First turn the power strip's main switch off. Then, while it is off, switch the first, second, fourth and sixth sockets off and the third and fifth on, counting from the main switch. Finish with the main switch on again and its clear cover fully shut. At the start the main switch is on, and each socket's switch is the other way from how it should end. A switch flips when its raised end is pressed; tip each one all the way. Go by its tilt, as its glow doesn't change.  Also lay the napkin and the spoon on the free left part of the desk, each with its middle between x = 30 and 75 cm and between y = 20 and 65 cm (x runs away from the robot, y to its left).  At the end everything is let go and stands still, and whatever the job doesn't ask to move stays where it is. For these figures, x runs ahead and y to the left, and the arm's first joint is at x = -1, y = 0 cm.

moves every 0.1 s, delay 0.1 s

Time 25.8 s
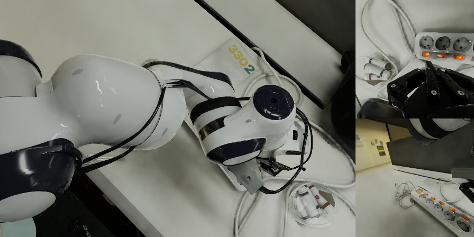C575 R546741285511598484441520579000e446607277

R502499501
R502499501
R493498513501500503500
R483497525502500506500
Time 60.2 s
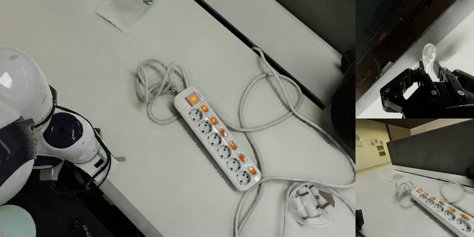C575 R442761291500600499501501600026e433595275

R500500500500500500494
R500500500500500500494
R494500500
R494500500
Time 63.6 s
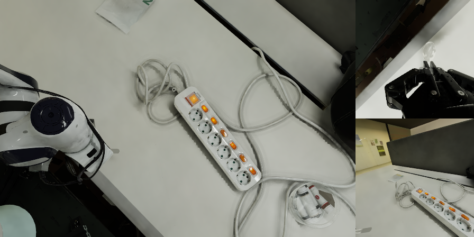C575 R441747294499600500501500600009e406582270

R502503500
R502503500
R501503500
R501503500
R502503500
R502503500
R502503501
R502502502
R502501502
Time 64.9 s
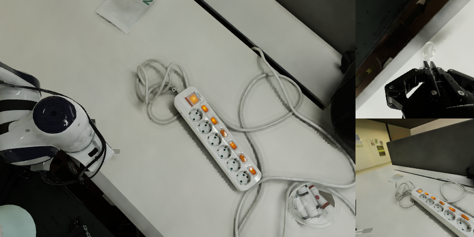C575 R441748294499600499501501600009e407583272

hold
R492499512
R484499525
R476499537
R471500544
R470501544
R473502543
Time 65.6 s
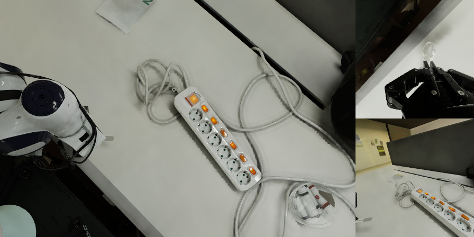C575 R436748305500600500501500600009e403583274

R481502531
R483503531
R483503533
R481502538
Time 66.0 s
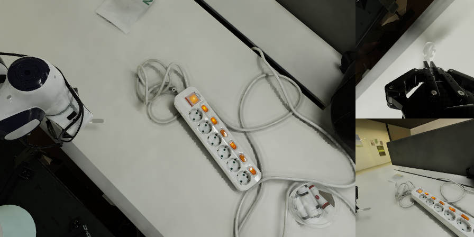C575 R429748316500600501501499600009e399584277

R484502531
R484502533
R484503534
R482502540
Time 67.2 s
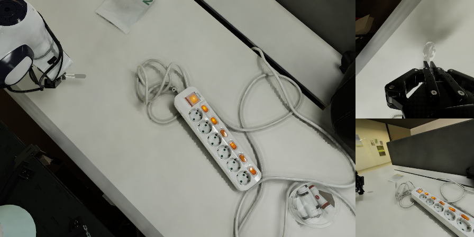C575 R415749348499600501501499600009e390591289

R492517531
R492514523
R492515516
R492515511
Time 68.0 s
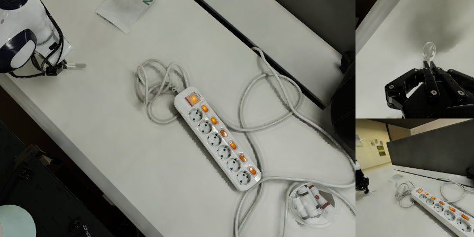C575 R413757358500600499500501600009e387598299

R496510507
R496510507
R496508506
R497505505
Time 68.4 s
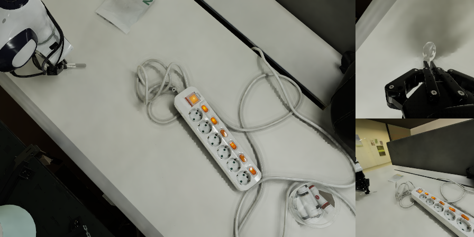C575 R413759359500600499499501600009e387601301

R497503504
R497502503
R497501503
R496501502
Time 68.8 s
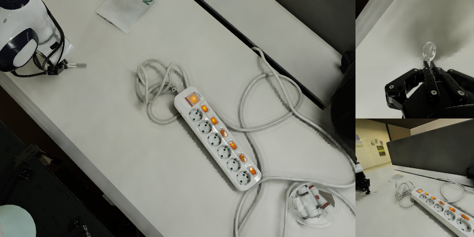C575 R413760359500600499499501600009e387601302

R497501502
R498501501
hold
hold
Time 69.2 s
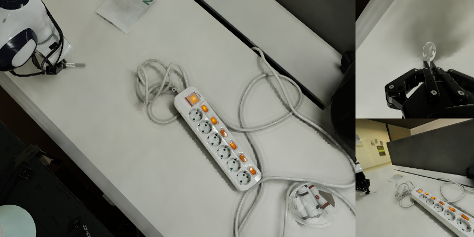C575 R412760360499600499501501600009e387601302

R500500500500500500522
R500500500500500500522
R500500500500500500522
R500500500500500500511
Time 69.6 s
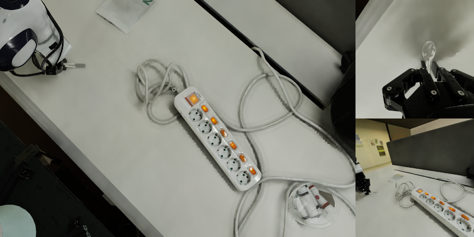C575 R412760360499600499501501600026e387602302

hold
hold
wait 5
R500481500500500500522
R500463500500500500522
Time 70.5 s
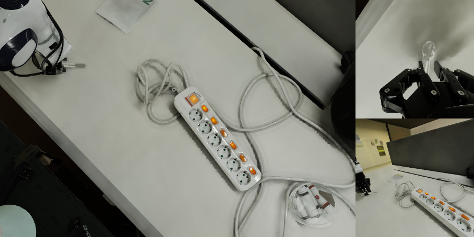C575 R412760360499600499501501600031e387601301

R500441499500499500540
R498423496499499500540
R495413491499499500535
R493411485499499501526
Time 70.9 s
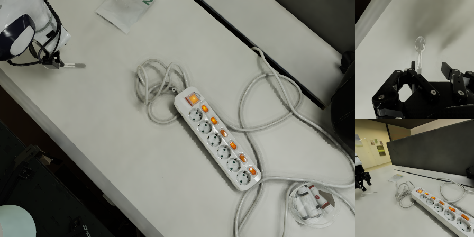C575 R414748364501600501502499600068e386596295

R493435481499499501513
R493461479
R496483479
R498496481497498499500
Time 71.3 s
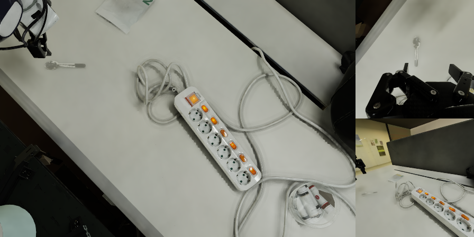C575 R412729364499600502503498600088e388586281

R499500485497498499500
R499499488497498499500
R499497491
R499496494
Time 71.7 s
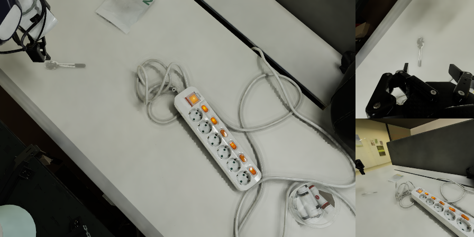C575 R412730361500600500502500600088e388585280

R499495496
R499495498
R499496499
R499498499
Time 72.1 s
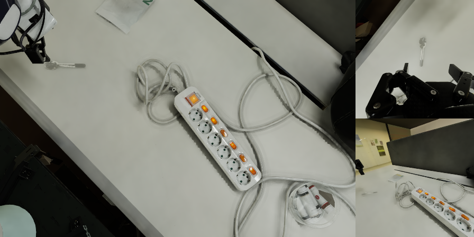C575 R412729360500600499501501600088e388584279

hold
hold
hold
R501501501
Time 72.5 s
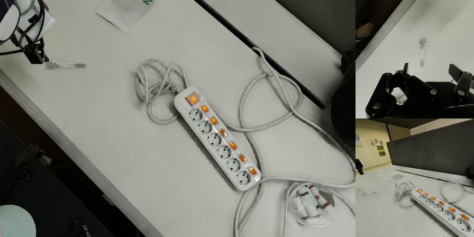C575 R412728360499600499501501600088e388584278

R501501502
R501501502
R501501502
R501501502
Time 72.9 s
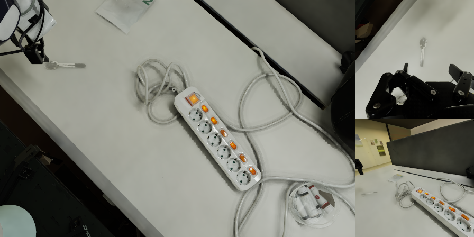C575 R412728360499600499501501600088e388584278

R501501502
R501501502
R501501502
R501501502
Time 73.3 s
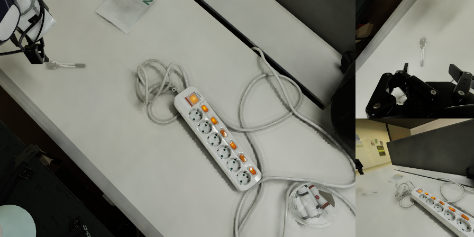C575 R412728360499600499501501600088e388584278

R501501502
R501501502
R501501502
R501501502
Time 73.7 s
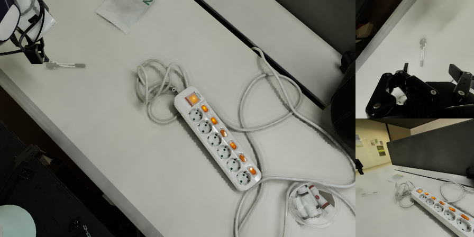C575 R412728360499600499501501600088e388584278

R501501502
R501501502
R501501501
done
